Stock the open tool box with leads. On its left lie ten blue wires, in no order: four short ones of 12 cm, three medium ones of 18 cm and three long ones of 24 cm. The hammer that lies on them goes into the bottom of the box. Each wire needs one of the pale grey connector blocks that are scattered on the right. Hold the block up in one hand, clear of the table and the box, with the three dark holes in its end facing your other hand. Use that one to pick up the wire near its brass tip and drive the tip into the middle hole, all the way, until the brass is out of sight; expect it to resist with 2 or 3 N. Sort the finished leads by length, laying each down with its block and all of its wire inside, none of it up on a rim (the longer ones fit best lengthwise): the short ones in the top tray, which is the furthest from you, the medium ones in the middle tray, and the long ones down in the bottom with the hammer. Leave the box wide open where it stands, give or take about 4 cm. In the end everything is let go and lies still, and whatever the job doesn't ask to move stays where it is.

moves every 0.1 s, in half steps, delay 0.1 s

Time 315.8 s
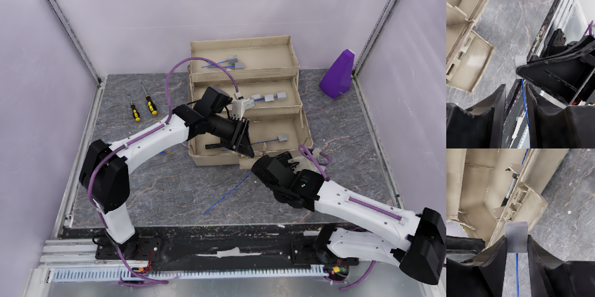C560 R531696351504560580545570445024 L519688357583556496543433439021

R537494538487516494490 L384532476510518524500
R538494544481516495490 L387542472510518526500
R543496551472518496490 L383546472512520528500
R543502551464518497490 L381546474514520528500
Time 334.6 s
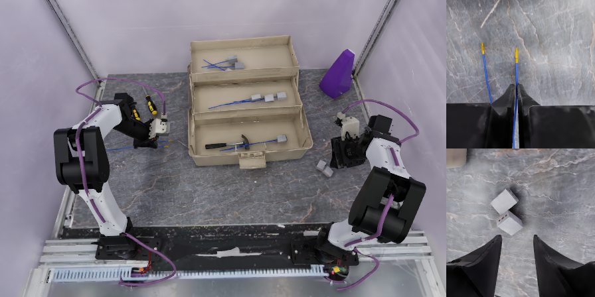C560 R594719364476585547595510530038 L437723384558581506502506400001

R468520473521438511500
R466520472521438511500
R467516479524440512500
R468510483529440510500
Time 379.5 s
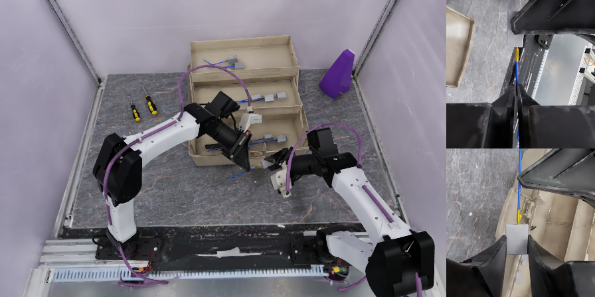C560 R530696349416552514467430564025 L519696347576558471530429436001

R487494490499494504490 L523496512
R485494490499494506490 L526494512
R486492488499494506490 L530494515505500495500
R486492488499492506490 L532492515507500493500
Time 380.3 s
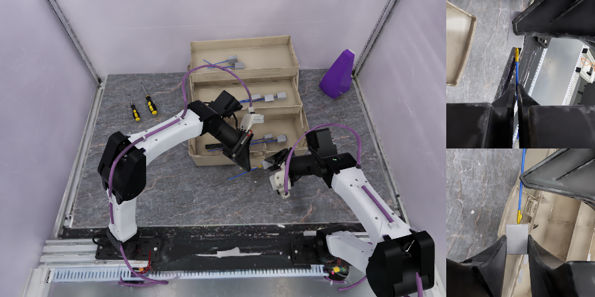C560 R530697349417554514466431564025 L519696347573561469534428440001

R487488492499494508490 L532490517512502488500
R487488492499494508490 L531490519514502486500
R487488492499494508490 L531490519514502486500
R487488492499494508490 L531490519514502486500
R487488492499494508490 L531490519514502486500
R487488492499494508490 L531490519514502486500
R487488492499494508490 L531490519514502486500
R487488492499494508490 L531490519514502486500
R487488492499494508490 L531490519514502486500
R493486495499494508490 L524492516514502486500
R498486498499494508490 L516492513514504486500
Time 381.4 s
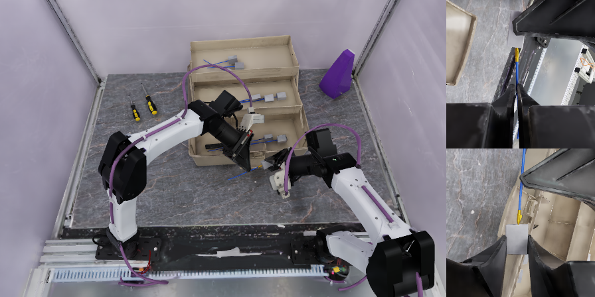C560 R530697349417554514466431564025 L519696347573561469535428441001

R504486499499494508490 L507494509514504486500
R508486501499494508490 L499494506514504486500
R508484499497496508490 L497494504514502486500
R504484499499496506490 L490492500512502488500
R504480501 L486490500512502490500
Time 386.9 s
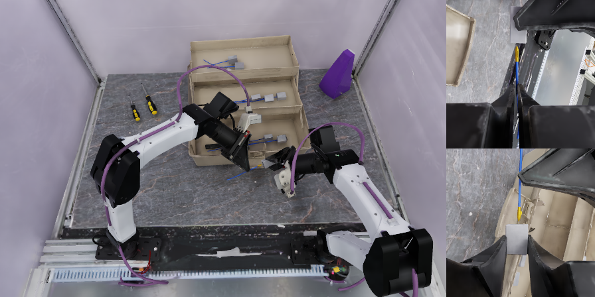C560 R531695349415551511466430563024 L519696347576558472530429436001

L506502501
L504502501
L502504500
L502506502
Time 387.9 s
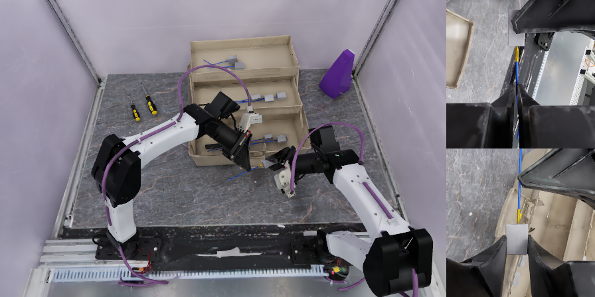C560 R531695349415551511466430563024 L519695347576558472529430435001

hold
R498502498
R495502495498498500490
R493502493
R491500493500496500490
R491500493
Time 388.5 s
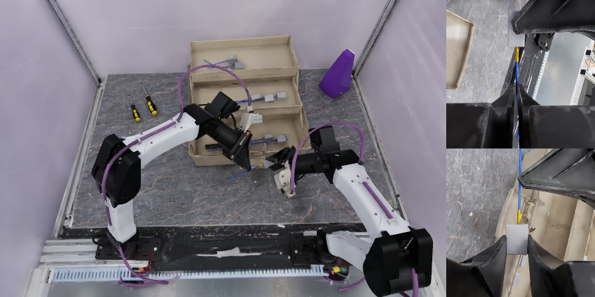C560 R531695349415551511466430563024 L519695347577558472529430435001

R493500495
R495502495
R497502495
R497502495
R495502495
R497502495
R497502495
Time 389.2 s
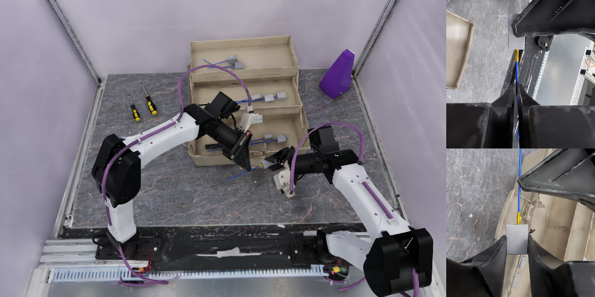C560 R530695348414551510466430562024 L519695347577558472529430435001

R499502496
R499502496
hold
hold
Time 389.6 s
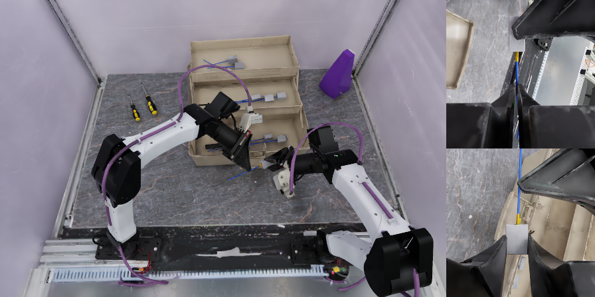C560 R530695348414551509465430562024 L519695347577558472529430435001

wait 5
L506500503
L511500506
L515500508
L521498511
R502504498 L523498512
R502504498 L524498514
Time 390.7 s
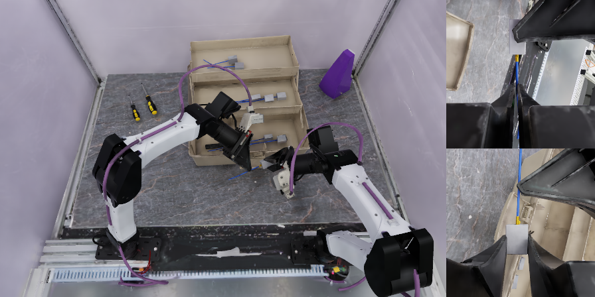C560 R530695348414551510465429562024 L520696347576558472529430435001

L526496514
L524494512
R497500495 L523494512
R495498495 L521492511
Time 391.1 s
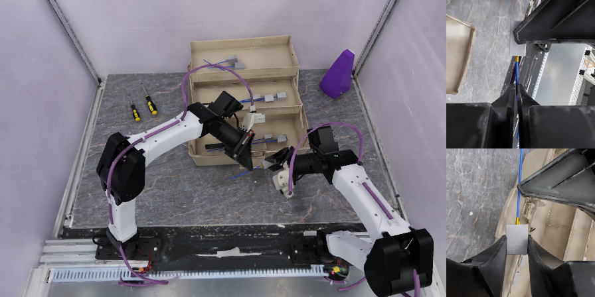C560 R530696348416552511465430562024 L521696348576559471530429436001

R495498495 L519492511
R495498495 L519492511
R495498495 L519492511
R495498495 L519492511
R495496495 L517492511505500495500
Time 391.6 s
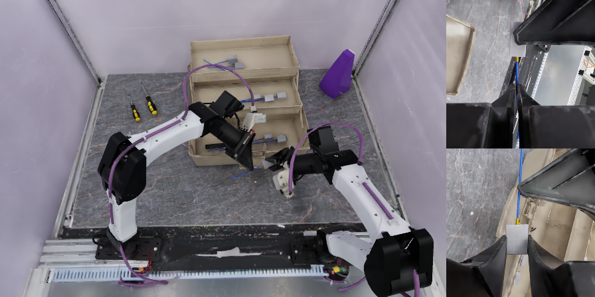C560 R531696348416552511465430562024 L522696348575559470531429437001

R494496497 L513492508505500495500
R496498497 L507494507
R496498497 L503494507
R496498497 L503496507
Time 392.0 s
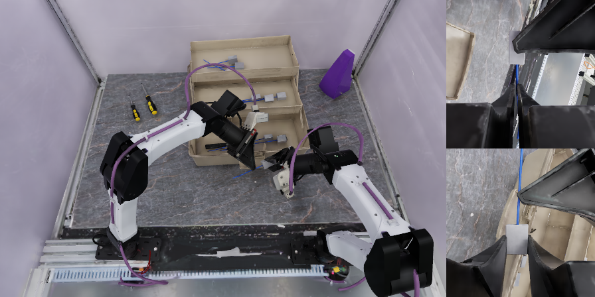C560 R530696348415552510465430563024 L523696348575559471531429436001

L503496505
L503496505
L503496505
L503496505
L503496505
L503496505
L503496505
L503496505
L503496505503500496521
L503496505503500496521
L503496505502500498518
R511504510501506494490 L486506488491502507500
R512506512501506494490 L484508483490502511500
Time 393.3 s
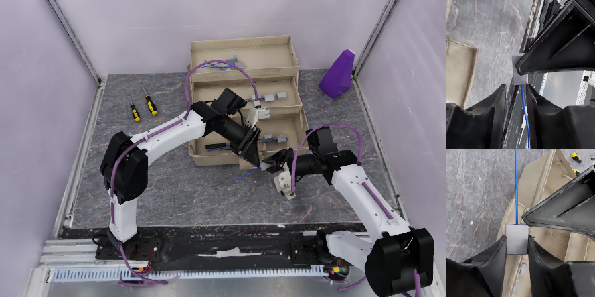C560 R528695346413549507466430562024 L526694351579556474527431432021

R512506512501506494490 L484508483490502511500
R512506512501506494490 L484510483489502508500
R511506510501506494490 L475502494489500508500
R509506509501504494490 L465494505489502508500
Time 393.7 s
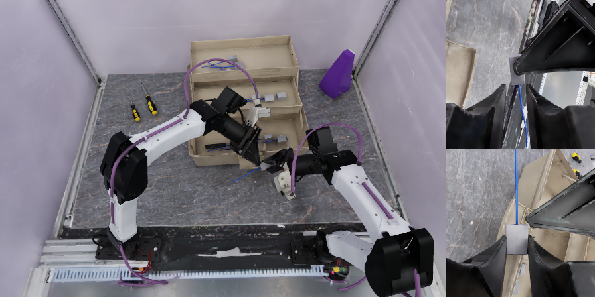C560 R528695346413549507466430562024 L526693351579556474527431432021

R510502514501506494490 L446476510493502509500
R511500520503508494490 L429464517499500508500
R509498520503506496490 L426470509500500510500
R512488540502512498490 L414488493505500519511
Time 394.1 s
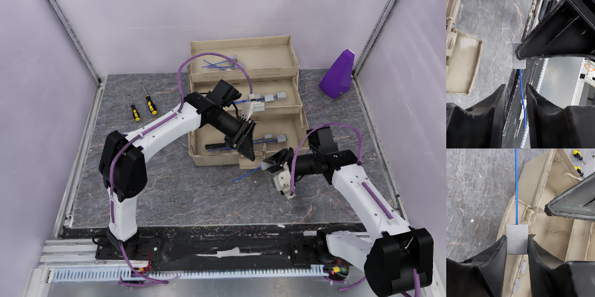C560 R529695347413550508466430563024 L520690354578558474530431434021

R515478561502518498490 L406492481510500524511
R517466586502524500490 L394490482522498530516
R517454602504528501490 L383492484525494534509
R516450610504528503490 L375502487526492538515
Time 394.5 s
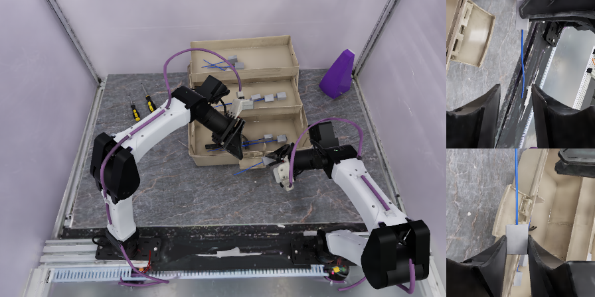C560 R531695353415550512470433567024 L510688355573564478535437431036

R516452610503530505490 L375510487526492542510
R517452610503530507490 L373516486526492544516
R517450610503530509490 L372518488528492545510
R517446612503530509490 L372516488526492542515
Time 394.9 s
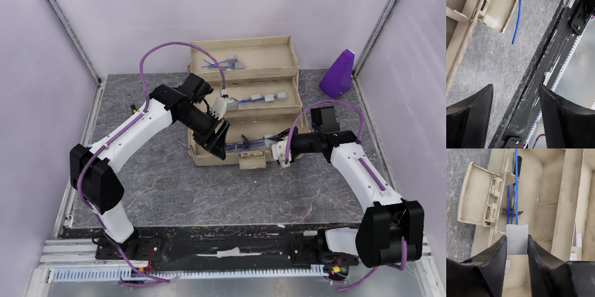C560 R533691367416549521480434573024 L495685355565576492546452425054

R517444616504532511490 L374514489526494542509
R513454587505524507490 L405516489517496533507
R515454587507524509490 L427520489512498528500
R516450592507524509490 L443522487507498523500
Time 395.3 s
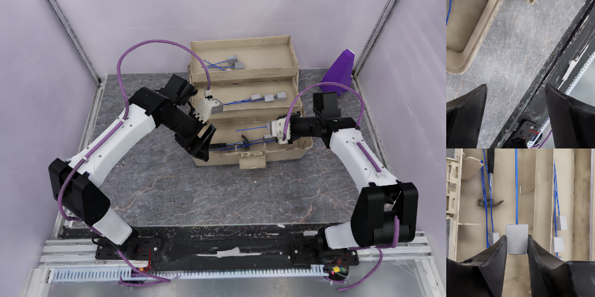C560 R535687379417547530491436576024 L483684355555583504554468422065

R518444604509526509490 L449522488503498523500
R521442614509528507490 L449518488503498521506
R521442613511528506490 L449514488505498519506
R521440611511526506490 L448512486505498517500
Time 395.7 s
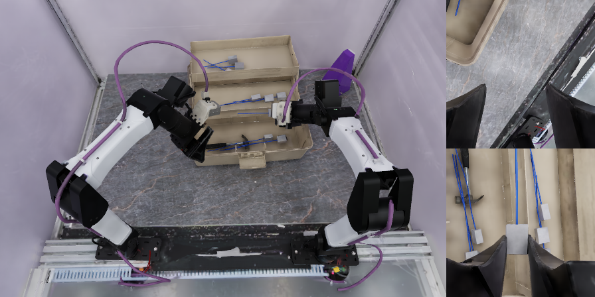C560 R537683391419544537501437578024 L479685355550586507556474421069

R525440611514526502490 L448512484505498517500
R527440611516526500490 L448512486505498517500
R528442608518524499490 L450514486503498519500
R530444608521522493490 L450516486503498519506
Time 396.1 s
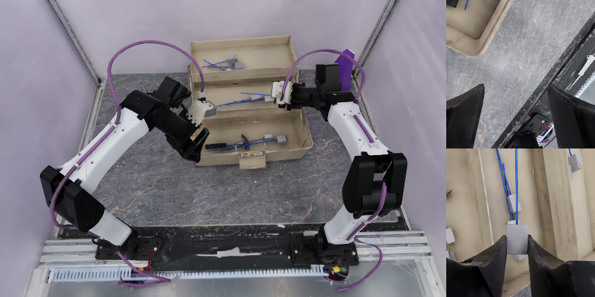C560 R539678405422543546510436576024 L476684355548587511557478421071

R532444608522522487490 L450516486503496519506
R531446602523520485490 L450516484503496519505
R533448598525518480490 L450514484503496519500
R534454594527514472490 L450514486503498519500
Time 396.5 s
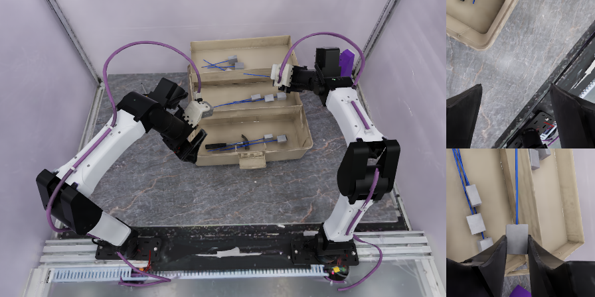C560 R542673419428542555513430571024 L473684355545588514559483421077

R532458580525512471490 L451516486501498518500
R530458580528510466490 L451516486501498518505
R529460577528508460490 L452516484501498518505
R529454585531508454490 L450516484503498519505
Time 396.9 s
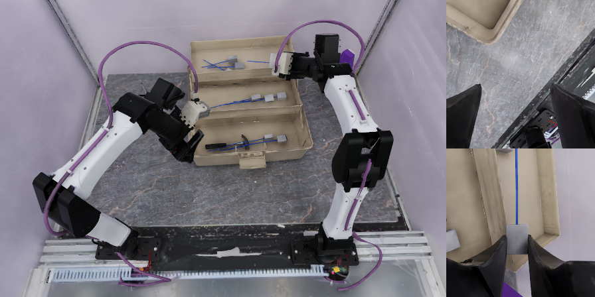C560 R546669431435545562508423564024 L470684356542589517560487421080

R533454590534508451490 L450514484503498517500
R527474585528506448490 L450514484503498517500
R522490582524504449490 L452514484503498517500
R513498559516502460490 L460516486502498516500
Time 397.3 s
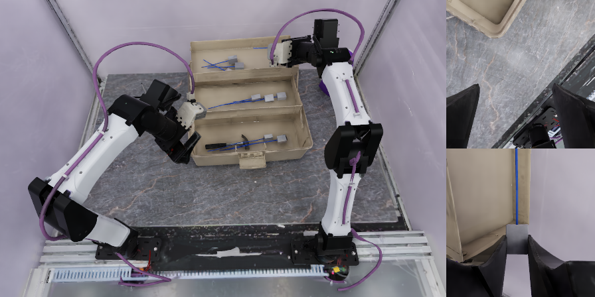C560 R551664444446547569493415553024 L467683356540589520561491421083

R508520538509502471490 L464516486500498516500
R505528521501502480490 L465516489500498514500
R501520518504502486490 L465514489500498514500
R499516522504502488490 L467514489500498514500
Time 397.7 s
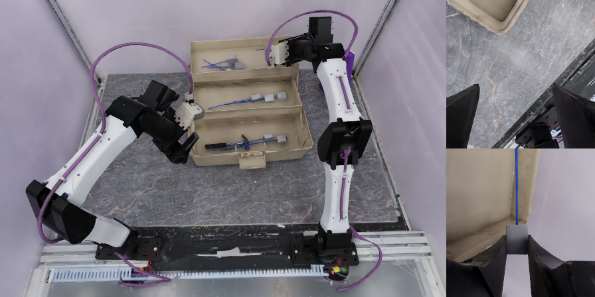C560 R553669450452554569483417553024 L465683356538590522561493421083

R497510522505500491490 L468514487500498514500
R495506519505500493490 L470512487500498512506
R493500517507500495490 L470512487500498512506
R494494515507500495490 L470512487500498512500
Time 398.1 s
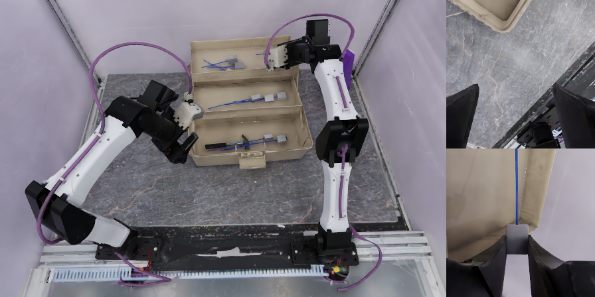C560 R553675451453557567481419555024 L464683356537590524562495421086

R494490515509500495490 L470512487500498512500
R494492515509500495490 L469512489502498512500
R494496515509500495490 L469510491502498512500
R494492515509500495490 L469512491502498512500
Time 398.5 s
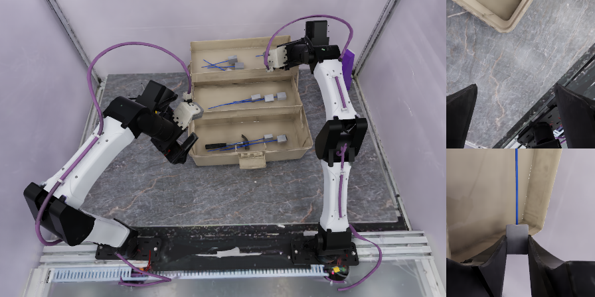C560 R553676452453558567481419556024 L464682356537590525562496422088

R494492513509500495490 L473512492500498512500
R494492513509500495490 L473514490500498512500
R494490513509500495490 L473514490498498512500
R494490513509500497490 L475514490498498510500
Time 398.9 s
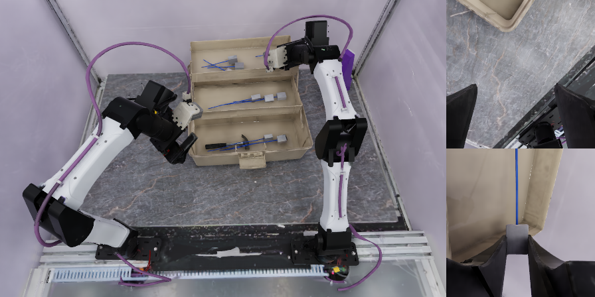C560 R553677452453558567481420556024 L463682356536590526562498422088

R494490513509500495490 L475514490498498510500
R494490513509500497490 L477512488498498510500
R496488514509500497490 L483508491499500508500
R498484510508500499490 L491504495
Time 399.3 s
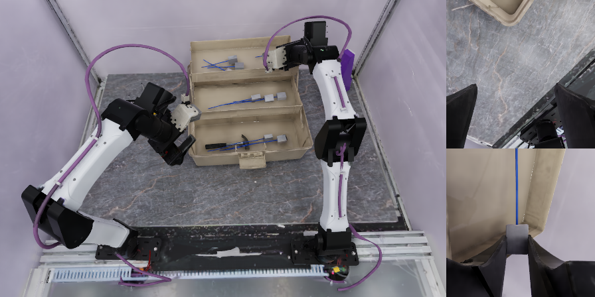C560 R553678452454558567480420556024 L461683355533591526563500422088

R501482508506502499490 L496504497
R501482504 L498504498
R502484502
R500496498
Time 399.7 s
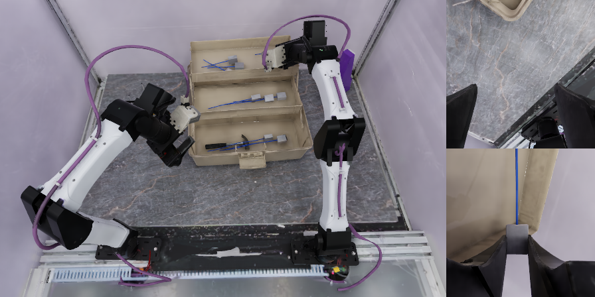C560 R552676454455556569479418553024 L460683355532591526562501422088

hold
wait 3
R498502498500500500514
R498502498500500500507
R499488492502500500506
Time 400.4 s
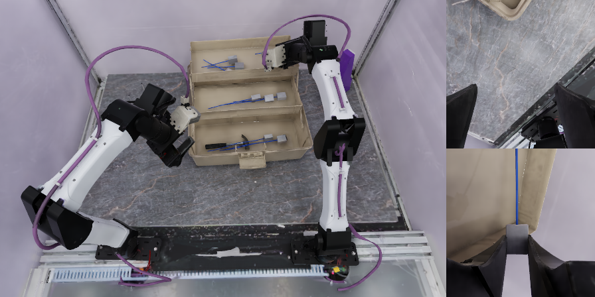C560 R552676454455556569479418553029 L460683355531591526562501422088

R500474486504500501500
R501438470507502505500
R499392455515506510500
R498378437512516524507
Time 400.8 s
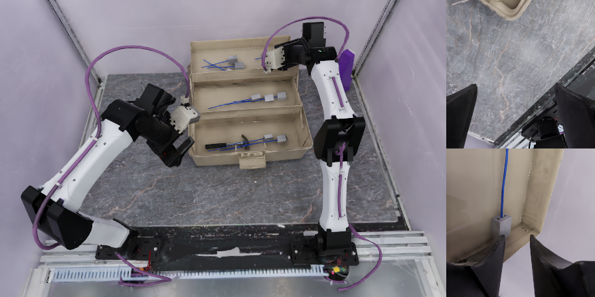C560 R552677453455557568479418554030 L460683355531591526562501422088

R493376426511524536507
R490402424505530545510
R489432429498532550506
R492458436494534552509
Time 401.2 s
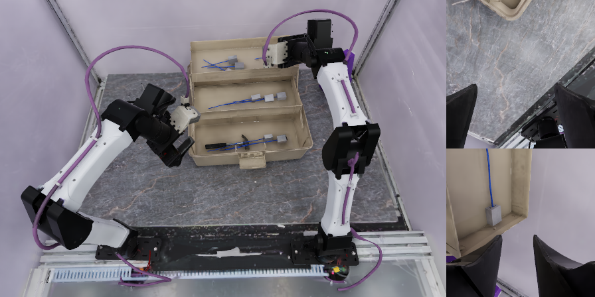C560 R551663442454549574495415553040 L460683355531591526562501422088

R493474440490534553506
R495476439488534555509
R496468437490534555506
R494460434491534557509
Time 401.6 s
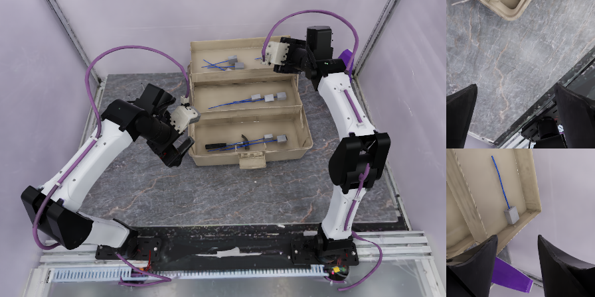C560 R549662433455545577520421558050 L460683355532591526562500422088

R494460434493534558506
R492462434493532558509
R494468434491530557506
R494472436489530557509
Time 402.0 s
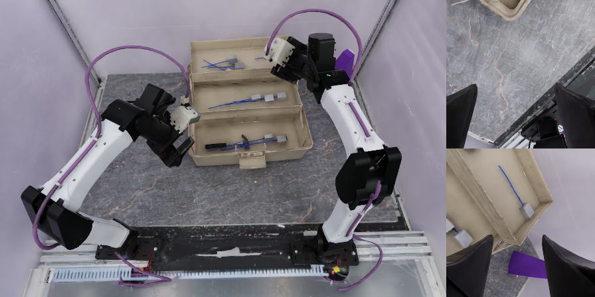C560 R547659423456539581546432557060 L460683355532591525562500422088

R494474436489530559506
R494478436489528559509
R492480434489528559506
R494478436491526559509
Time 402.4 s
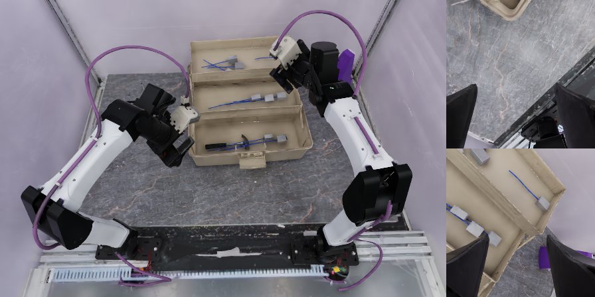C560 R546657413458533584567450554071 L460683355532591525562500422088

R493474438491526559506
R493474442491524557509
R493476450492522551506
R496482461493518543500
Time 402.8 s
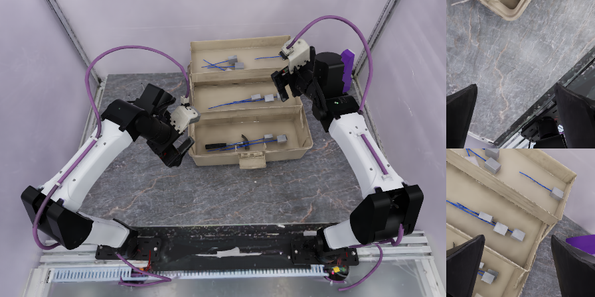C560 R545654403459527587583471548081 L460683355532591525562500422088

R497490467494516538505
R500494474495514532505
R499496478496512528500
R501492480496510524500
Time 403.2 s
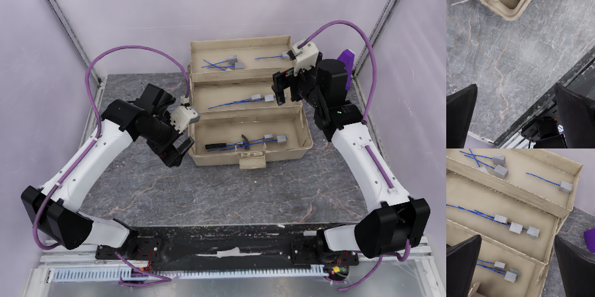C560 R544652398460524589589486543087 L460683355532591525562500422088

R501490482497510522500
R501492482497510520500
R501494482497508520500
R502498486498508514500
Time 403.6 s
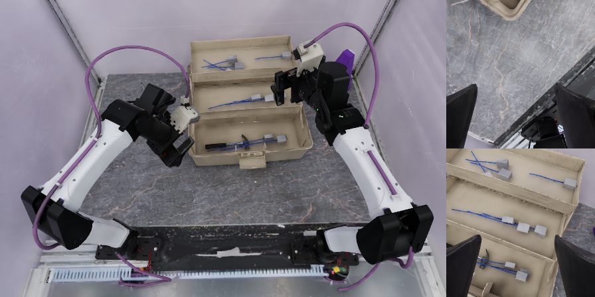C560 R543651396461522590591494541088 L460683355532591525562500422088

R503500490498506510500
R505500497501506508500
R505502497501504506500
R505502497501504504500
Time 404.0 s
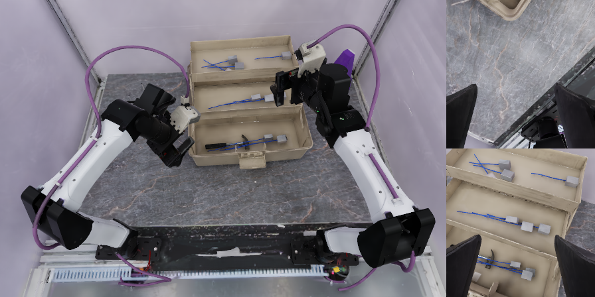C560 R543651395462521590592498540088 L460683355532591525562500422088

R504500499
R504496499
R502496500
hold
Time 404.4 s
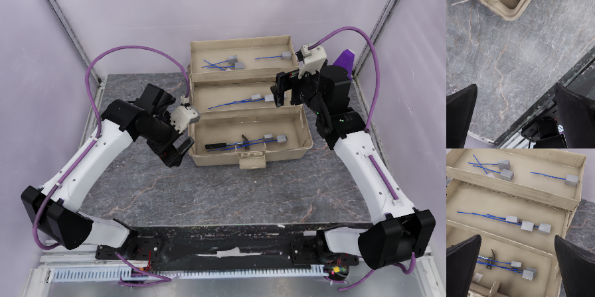C560 R543651394462520590592499538088 L460683355532591525562500422088

hold
hold
hold
hold
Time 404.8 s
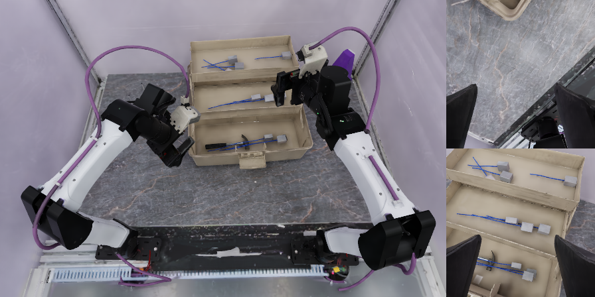C560 R544650394463520591593499538088 L460683355532591525562500422088

hold
hold
hold
hold
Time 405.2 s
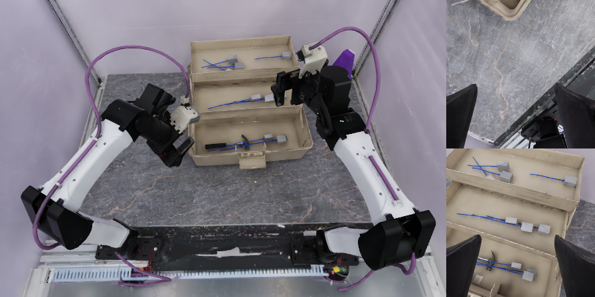C560 R544650394463520591593499538088 L460683355532591525562500422088

hold
hold
hold
hold
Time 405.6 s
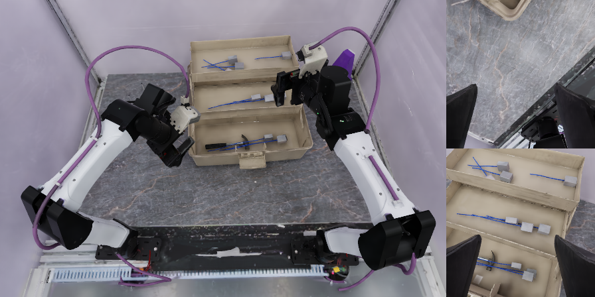C560 R544650394463520591593499538088 L460683355532591525562500422088

hold
hold
hold
hold
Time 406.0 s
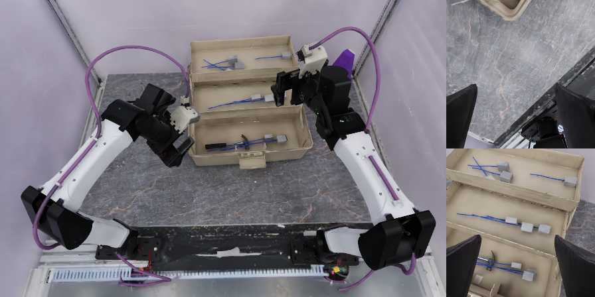C560 R544650394463520591593499538088 L460683355532591525562500422088

done
